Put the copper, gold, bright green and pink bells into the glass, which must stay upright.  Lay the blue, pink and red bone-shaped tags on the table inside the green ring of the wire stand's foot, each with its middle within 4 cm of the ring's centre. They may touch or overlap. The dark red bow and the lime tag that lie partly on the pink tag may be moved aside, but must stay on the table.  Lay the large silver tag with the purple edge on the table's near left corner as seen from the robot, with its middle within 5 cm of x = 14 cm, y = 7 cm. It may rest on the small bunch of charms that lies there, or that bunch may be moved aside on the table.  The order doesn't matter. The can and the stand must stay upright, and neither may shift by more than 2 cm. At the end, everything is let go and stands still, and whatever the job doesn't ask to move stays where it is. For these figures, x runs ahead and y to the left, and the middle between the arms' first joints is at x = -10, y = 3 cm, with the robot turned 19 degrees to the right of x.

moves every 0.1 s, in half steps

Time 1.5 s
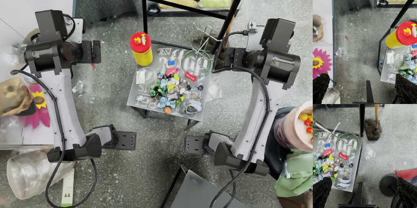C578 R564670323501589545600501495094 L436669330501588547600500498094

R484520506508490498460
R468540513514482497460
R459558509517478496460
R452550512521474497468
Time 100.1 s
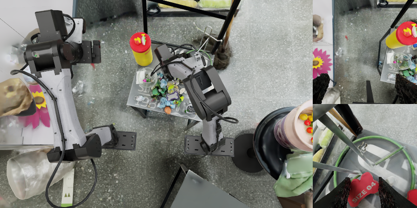C578 R537740348561567544532530410042 L436669330501588547600500498094

hold
R499502497
R500502496
R500502496
R500502496
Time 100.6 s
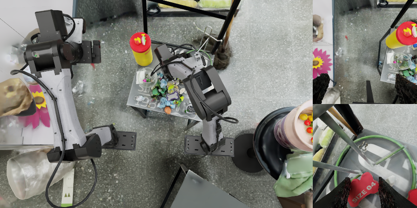C578 R536740348560567544531531410042 L436669330501588547600500498094

R500502496
hold
hold
hold
hold
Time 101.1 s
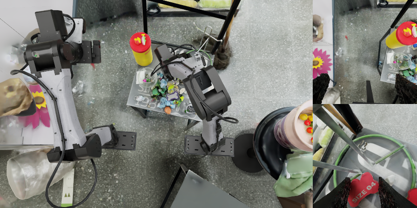C578 R536740348560567543531530410042 L436669330501588547600500498094

hold
hold
hold
hold
R500498500500500500514
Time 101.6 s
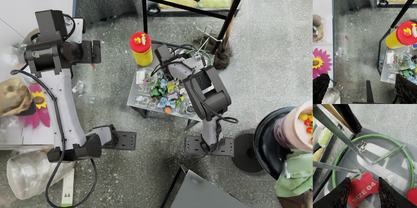C578 R537740348560567543531530410044 L436669330501588547600500498094

R500498500500500500512
R500498500500500500507
hold
hold
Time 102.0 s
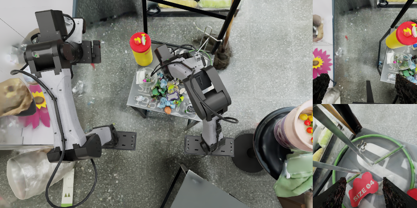C578 R537740348560567543531530410054 L436669330501588547600500498094

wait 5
R487474475
R474450452502498501500
R454444442500482504500
R436450440500466507500
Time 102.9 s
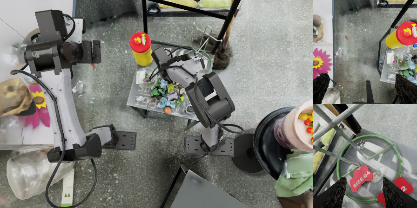C578 R533734343557568547535532412054 L436669330501588547600500498094

R436468440494456506500
R439482444489450502500
R433484464486446503500
R425482483488442504500
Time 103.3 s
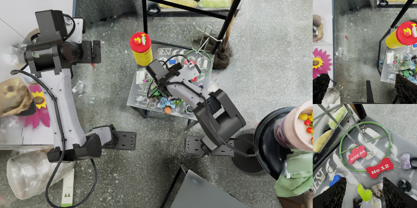C578 R525730333544572554554528420054 L436669330501588547600500498094

R419476507487442506500
R415474521487440506500
R423476531486442503500
R425470542488442504500
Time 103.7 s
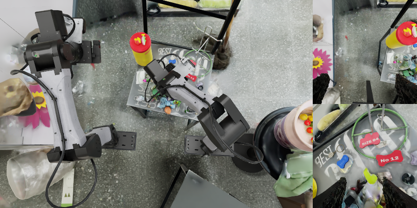C578 R517729333529578556572520434054 L436669330501588547600500498094

R430470545489440502500
R437474545487440501500
R450484544485440497500
R456492543483440496500
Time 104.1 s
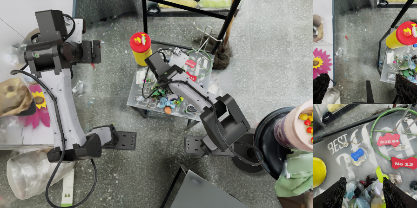C578 R512726338516583554587514453054 L436669330501588547600500498094

R466500538481438493500
R475508531478438490500
R477514533480440490500
R476516537485440490500
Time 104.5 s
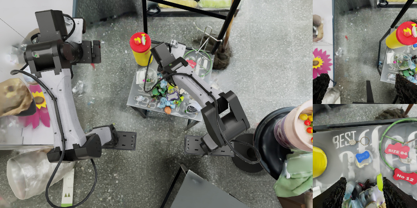C578 R511727342508587548597506475054 L436669330501588547600500498094

R477526540491454492500
R478532538496466495500
R477532540500476500500
R476524544505482503500
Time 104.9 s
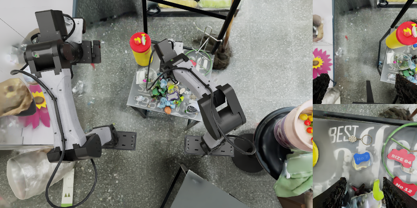C578 R512732344506590543599499488054 L436669330501588547600500498094

R476518544508488505500
R476514541508490505500
R477514540508490505500
R480516535507492504500
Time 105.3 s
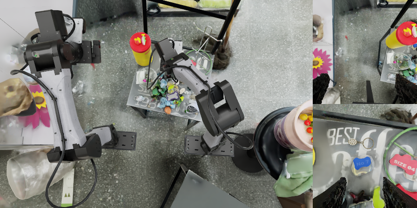C578 R512734346505590543600498491054 L436669330501588547600500498094

R483516530507496504500
R484516525504496505500
R483512522504496505500
R484510521504496505500
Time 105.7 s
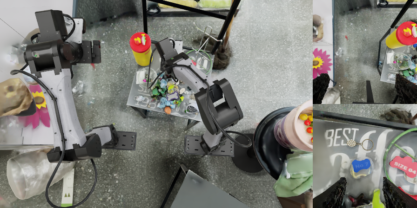C578 R513735347506590543600498491054 L436669330501588547600500498094

R481508521506496506500
R481508521506496506500
R481508521506496506500
R481510519504496505500
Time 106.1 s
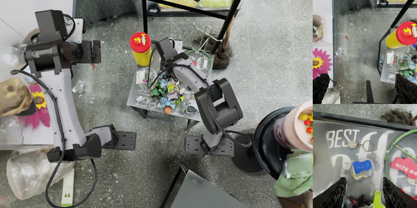C578 R512736348505590544600499491054 L436669330501588547600500498094

R485508516505496503500
R487502513
R491496511
R494496506
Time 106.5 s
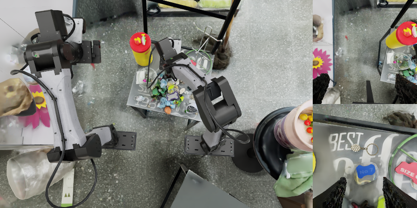C578 R511737349503589546600500492054 L436669330501588547600500498094

R496498502
hold
hold
hold
R505498496503492499489
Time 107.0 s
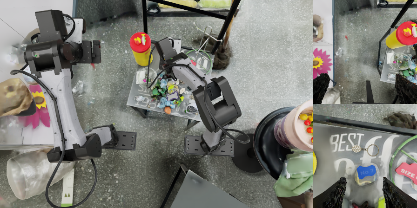C578 R511737350503589546600500493051 L436669330501588547600500498094

R510498492504484500489
R510502492507478500494
R513502494509476501500
R507490504513474501500
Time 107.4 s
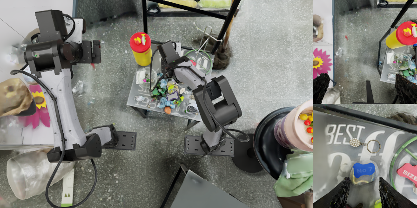C578 R512741348500589545600499503043 L436669330501588547600500498094

R502482511517474504500
R499494513512480503500
R500508512508488503500
R501516510503494502500
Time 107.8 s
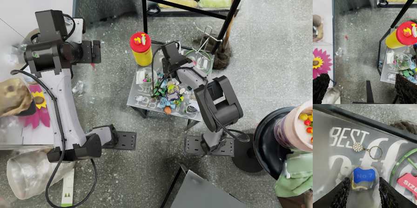C578 R512741350495587549599499512043 L436669330501588547600500498094

R503520502
R506530494
R508530491
R508526491
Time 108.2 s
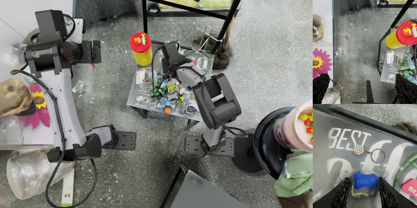C578 R511744351494586550599499513043 L436669330501588547600500498094

R504512498500500500500
R501502506502500501500
R502502504
hold
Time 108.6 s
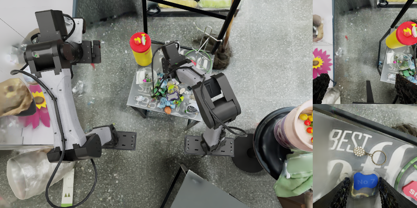C578 R511744352494586551599499513043 L436669330501588547600500498094

hold
hold
hold
hold
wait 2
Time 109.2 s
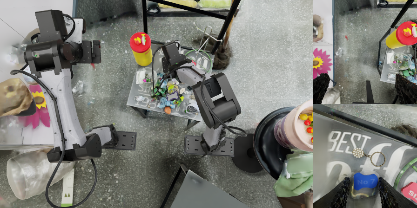C578 R511744352494586551599500513043 L436669330501588547600500498094

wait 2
R501498503
R502496508
R501496510
R501498503
R502502494
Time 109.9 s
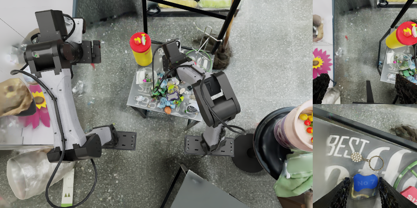C578 R512744354494585552599500512043 L436669330501588547600500498094

R500502493
R500502493
R500502493
R500502493
R500502493
R500502493
R500500493
R500502493
R500502493
R502502494
R502502494
R502502494
R502502494
R503502495
R503502495
R503500495
R502500494
R502500494
R502500494
R502500497
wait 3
R501500498498500499495
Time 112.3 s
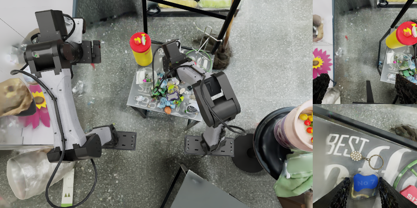C578 R512744354494585552599499513042 L436669330501588547600500498094

R500500500500500500495
R500500500500500500494
R500500500500500500494
R502500501500500500494
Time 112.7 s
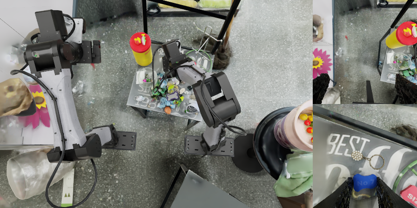C578 R512744354493586551599500513035 L436669330501588547600500498094

R502500501500500500494
R500500500500500500494
R500500500500500500494
R500500500500500500494
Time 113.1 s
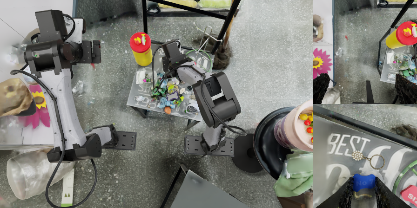C578 R512744354493586551599500513032 L436669330501588547600500498094

R500500500500500500495
R500500500500500500507
hold
hold
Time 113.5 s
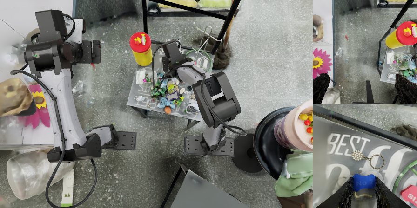C578 R512744353493586551599500513032 L436669330501588547600500498094

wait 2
R492472512508500503504
R488444523516500508500
R488436523516502508500
R487432527519502507500
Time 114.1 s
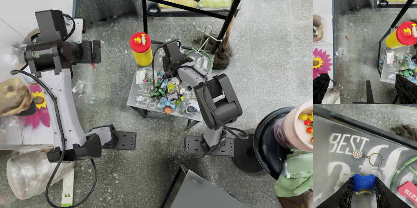C578 R512741353493586551599500513032 L436669330501588547600500498094

R484432525519502507500
R485430526517502506500
R486444525515502507500
R488454523513502506500
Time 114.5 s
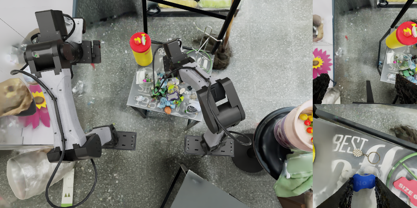C578 R512738352493586551599500513032 L436669330501588547600500498094

R488464523511502505500
R488468523511502505500
R488470523511502505500
R489472524511502505500
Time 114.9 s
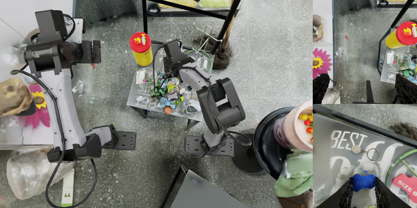C578 R513739350494587549599500513032 L436669330501588547600500498094

R489472524513502506500
R488470526513502506500
R487470527513502506500
R487470527513502506500
R487470527513502506500
R487470527513502506500
R487470527513502506500
R487470527513502506500
R488472526513502506500
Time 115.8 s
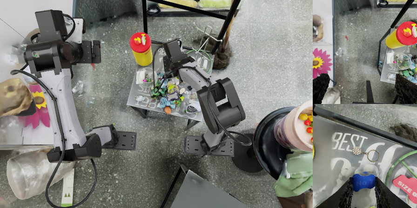C578 R512738351493586551599500513032 L436669330501588547600500498094

R490478520511500505500
R495484511508500503500
R498492506
hold
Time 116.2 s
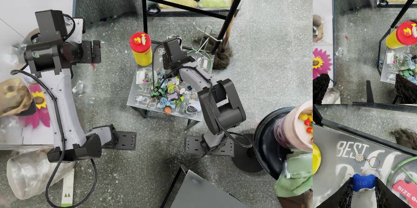C578 R512735354492584554599502513032 L436669330501588547600500498094

hold
hold
hold
R518508488507514497500
R532514476512528496500
